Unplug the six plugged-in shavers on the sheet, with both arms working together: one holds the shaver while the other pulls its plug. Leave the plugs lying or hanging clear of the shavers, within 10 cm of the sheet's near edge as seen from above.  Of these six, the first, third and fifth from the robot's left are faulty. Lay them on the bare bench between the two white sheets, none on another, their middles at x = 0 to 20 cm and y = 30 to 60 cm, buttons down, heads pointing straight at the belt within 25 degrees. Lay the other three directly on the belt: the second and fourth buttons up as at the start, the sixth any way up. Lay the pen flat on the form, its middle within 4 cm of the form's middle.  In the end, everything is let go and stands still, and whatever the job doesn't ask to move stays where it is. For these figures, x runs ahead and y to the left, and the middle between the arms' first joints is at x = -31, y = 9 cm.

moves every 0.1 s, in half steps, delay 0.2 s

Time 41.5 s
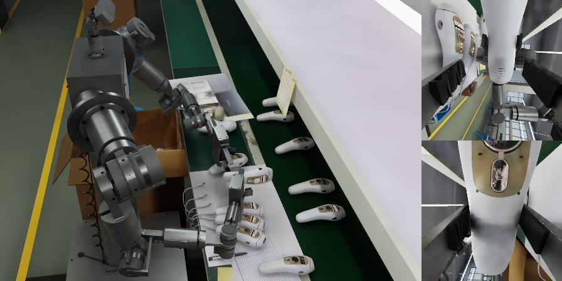C535 R526796614519499598503600501050e431804535 L517796622525512404503401488077e462786768

L569500512482506497500
L545502509492502497500
L516502502
hold
hold
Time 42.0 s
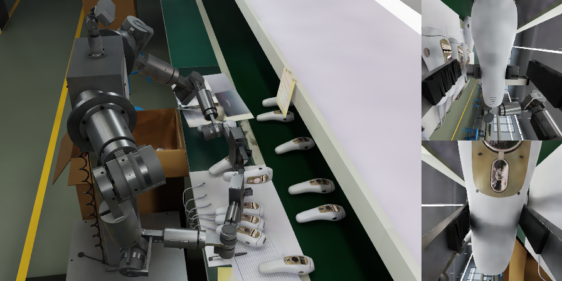C535 R526796614519499598503600501050e431804535 L531797626523501403500400499079e476773768

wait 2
L502500484
L506498471
L513498441498498502500
L519498414
L512498435
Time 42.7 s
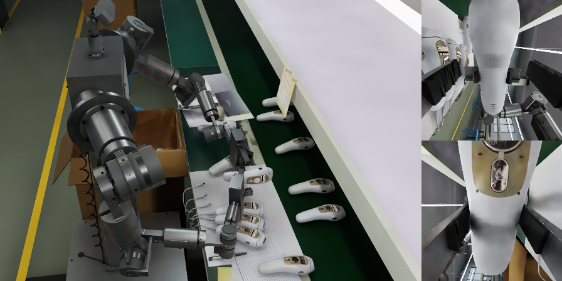C535 R526796614519499598503600501050e431804535 L533797619524500403501400500079e477773762

L505498466
L502500486
L501498494
L500500498500500500460
L500500500500500500460
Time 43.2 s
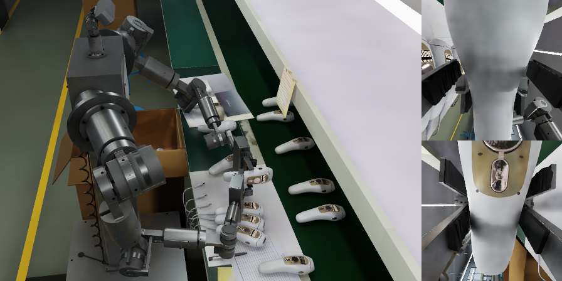C535 R526796614519499598503600501050e431804535 L535796609524500403501400500080e478773751

L500500500500500500460
L500500500500500500460
L500500500500500500460
hold
hold
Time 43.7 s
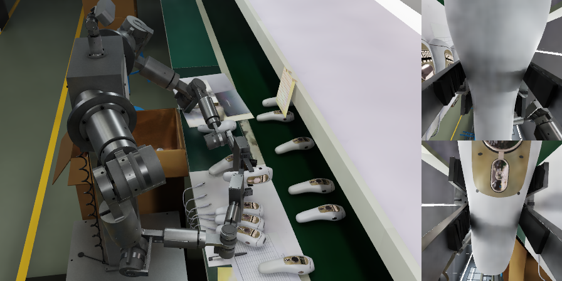C535 R526796614519499598503600501050e431804535 L535796609524500403501400500064e478773751

R500500500500500500514
R500500500500500500508
hold
hold
hold
hold
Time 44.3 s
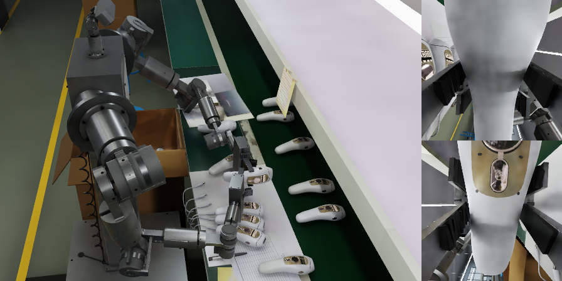C535 R526796614519499598503600501059e431804535 L535796609524500403501400500064e478773752

hold
R500500498 L500500502
R499500494
R496500475 L497500524
R492500460 L493500546
R493502465494502501500 L490500579506498501490
R496504471490502501500 L486502607514498500490
R506504485474502498500 L484506619528498502490
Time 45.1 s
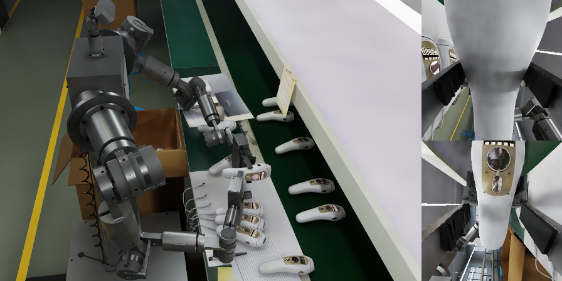C535 R525796607519501598503600499059e432805531 L533796619524502403501400498064e477771762

R517504496458504498500 L482508621540498504490
R522506499448506496500 L478512622544498504490
R526510500440506495500 L476520622548498505490
R518518499438504493500 L476524622548498503490
R510526498438506493500 L476524622550498503490
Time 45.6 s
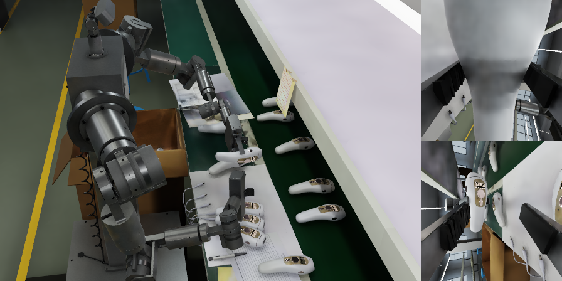C535 R529799606523541588504590457059e440806529 L526801652525539411506408461064e477756792

R501528496438506495500 L476524620550498505490
R495528495438504495500 L478522620548498503490e496436540
R486528496440506493500 L476524620548498503490e481482534
R479530495440506493500 L473524615548498505490
R473530494440504495500 L473524615548498505490
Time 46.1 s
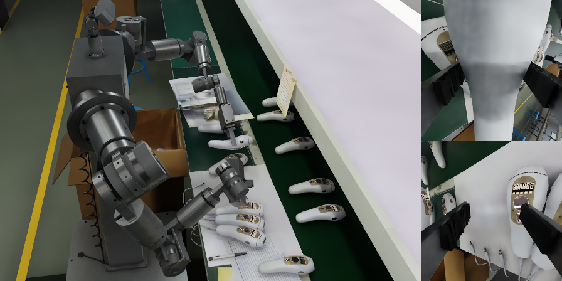C535 R528809603531583547503548412059e458803536 L519810687524578442510439422065e477738805

R468528495442504495500 L467528612547498507490
R476520498456504498500 L467524612547498507490
R482512499470502498500 L470518611546498507490
R490506501484500498500 L474530591540498506490
L479542574532500503490e487534490
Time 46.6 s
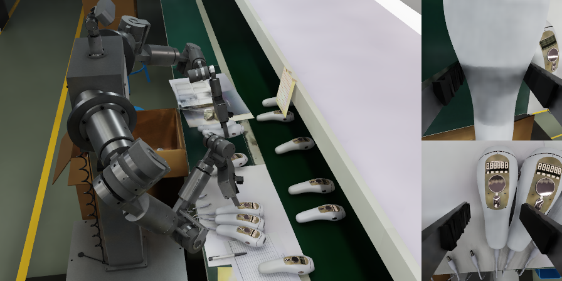C535 R521816601534594501500502400058e465798546 L511816721519597487515484402065e470752806

L487556547518500501490e475546492
L492570515506500503490
L495552507
L497534504e481530493
L498520502e483530491
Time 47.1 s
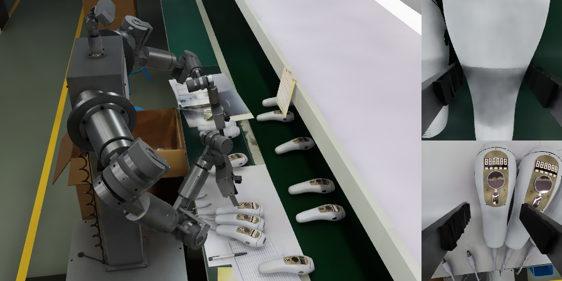C535 R520817601535594500500500400058e466797548 L508830731517598502515500401064e466761804

L496510497
hold
hold
L500500502500500500514
L500500502500500500510
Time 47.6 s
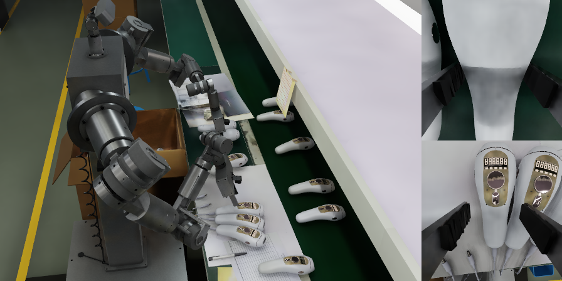C535 R520817601535594500500500400058e466797548 L508833731517598502515500401064e464764803

hold
hold
hold
hold
hold
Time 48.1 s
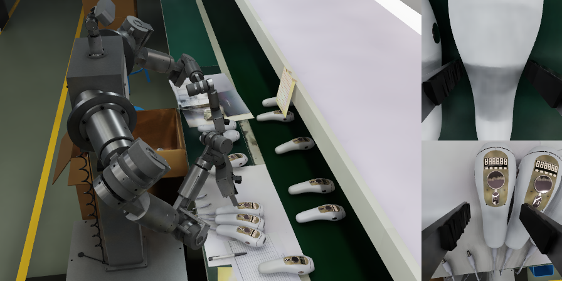C535 R520817601535594500500500400058e465798547 L508833731517598502515500401075e464764803

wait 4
R498506502 L500490500
R495512503 L500482500
R493530503 L500452498
R491546505500498502500 L500424498e510502487
R494546501 L504430484e514512472
R498540498 L503444468
R498534498 L511468437500500498460
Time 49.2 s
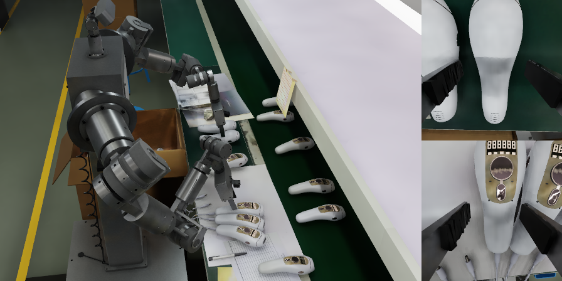C535 R519825603534594501501500400058e462799545 L508820730517599503515500401075e467764798

R498528498 L516490407500500498460
R498524498 L512498393498500500480e534534392
R500522500 L511500386498500500491e523538384
R500514500 L488502377492502497500
R498506498 L474498377487500494500
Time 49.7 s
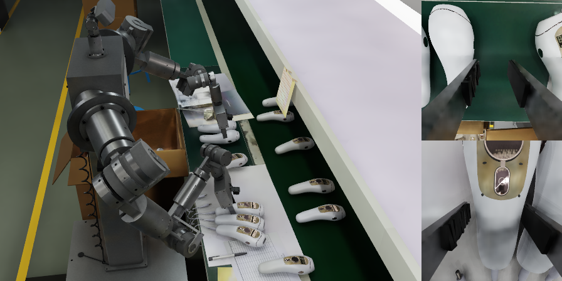C535 R519832603534594501501500400058e459801542 L511816707518598503515500401031e475769778

R500502498500500500460 L460500377485500494500
R500502500500500500460 L452500376483500491500e473550407
R500502500500500500460 L450500375483500491500e462554403
R500500498500500500460 L444502372481498493500
R500494500500500500460 L446500375481498491500
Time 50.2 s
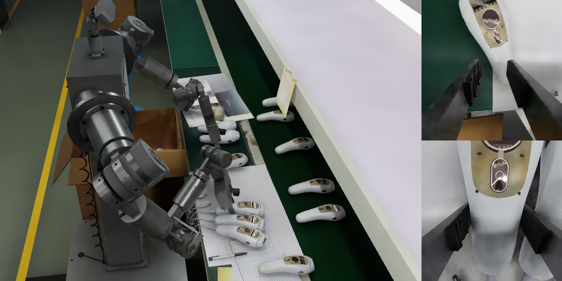C535 R519833603534594501501500400050e459801542 L501815672526596488515484403031e473777753

R500488500 L447500377483500491500
R500472502501500510490 L456500376483500493500e450530412
R499462504499500520490 L463500377483500491500e444530415
R501472506500500524490 L477502379483500491500
R501486508500500524490 L497500384483498491500
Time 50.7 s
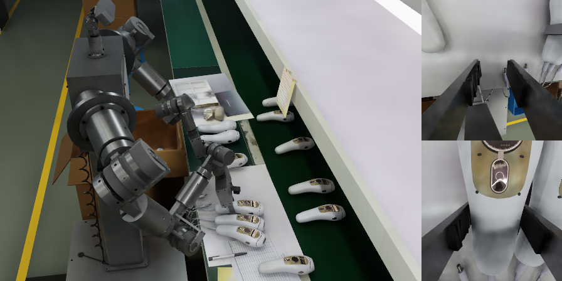C535 R518828602526597500501499400050e462799545 L489815638534590472514465407030e464784731

R501494504500500514490 L508500394483498491500
L511500399485500494500
L509500428488500496500
L506498456492498497500e487498476
L503500478e492498485
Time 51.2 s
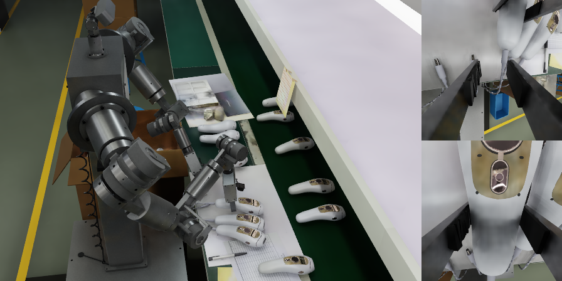C535 R518826603514599500501500400050e467795550 L491815610541582459512451414030e459784716

L499500494
hold
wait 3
L505508497500502500500
L507516493500504498500
L516534484500506498500
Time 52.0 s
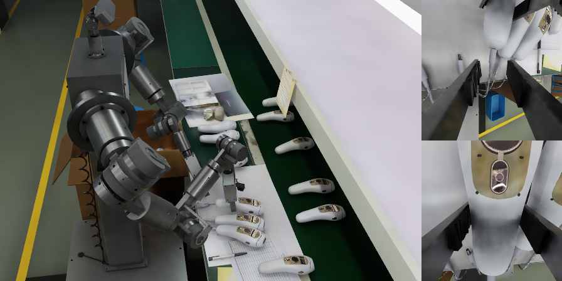C535 R518826603514599500501500400050e467795550 L492816607541581458512449415030e458783714

L526550477500506500500
L520538485
L509522491
L505510495
Le512492502
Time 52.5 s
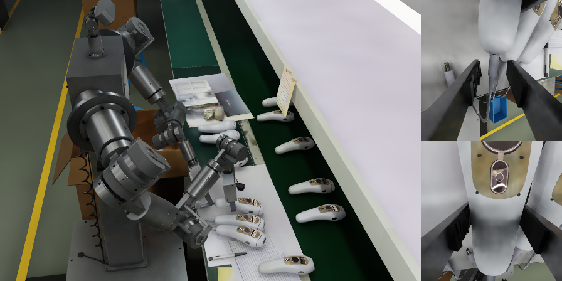C535 R518826603514599500501500400051e467795550 L496825603540581457509449414030e458783714

L500500500500502500470e512492504
L502500502500502500470
L500500500500500500491
L500500500500498500491
L500500500500500500491
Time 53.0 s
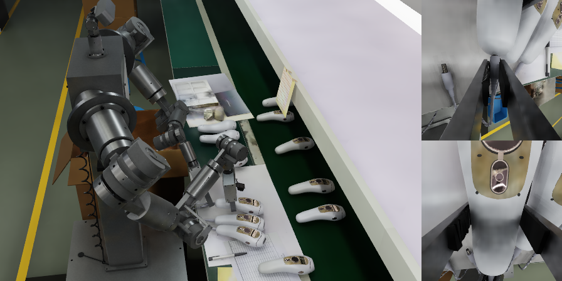C535 R518826603514599500501500400051e467795550 L496825602540581456508449414010e459782714

hold
hold
L498500500
L496500501
L482498501
L470494500
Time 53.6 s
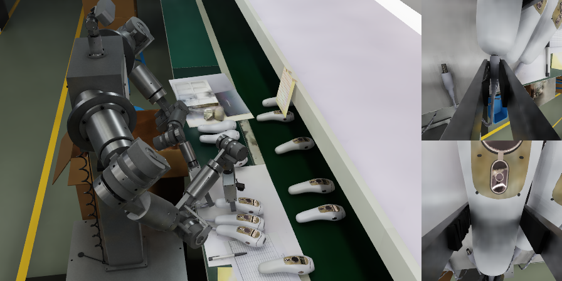C535 R518826603514599500501500400051e467795550 L496825602540581456508449414010e459782714

L476496498500500500493
L484496500500500500493
L492498499500500500492
Le508494501
Le510494501
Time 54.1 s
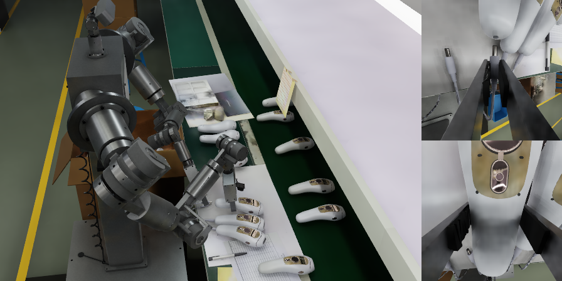C535 R518826603514599500501500400051e467795550 L491824603540581457508450414009e458783714

hold
hold
hold
R506496501
R514492502
R542474506 L502512502
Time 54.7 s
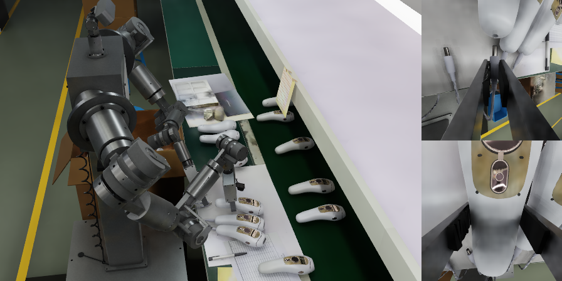C535 R519826603514599500501500400051e470794550 L491824603540581457508450414009e458783714

R565460510500498498490 L503522505
R585460498501494492490 L504530511
R599462484501492490490 L506536513
R607476463502492488490 L505526509
R611490446502490486490 L503514507
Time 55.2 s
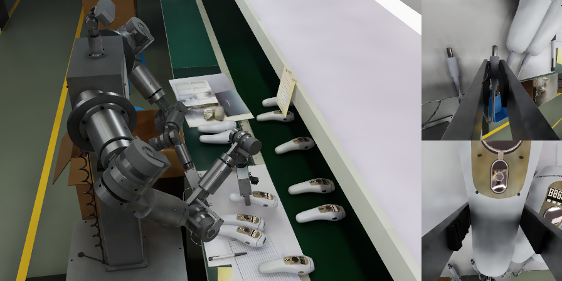C535 R538817603518598501505500400051e481789550 L492830604540581456508449414009e458784716

R610498437502490488490 L502506502500500500520
R609500433502492488490 L500502500500500500520
R609500433500492488490 L500500500500500500506
R609498433499492490490 L500498500e510492501
R609506435501496494490 L498476500e516486498
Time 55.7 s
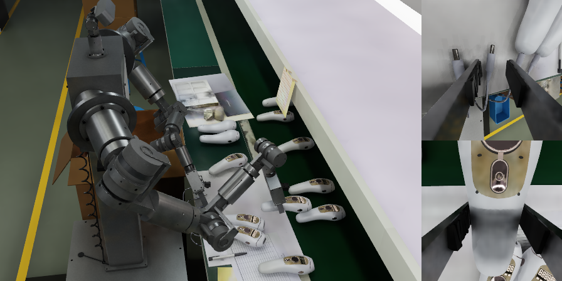C535 R568816587530595505515500401051e495786538 L492832605540581456508449414028e458784717

R608514437 L500454500
R598530454 L496436497498510500500
R591546471 L492424497498518500500
R560550489 L494448499498522500500
R535550499 L494474497496528497500
